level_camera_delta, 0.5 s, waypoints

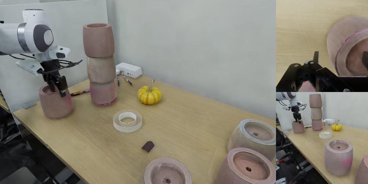R -361 428 686, 0 100 0, -81 0 59, 77. Camera 556, 0 52 85, 100 0 0

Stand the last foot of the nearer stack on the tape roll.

R501500502499500500499
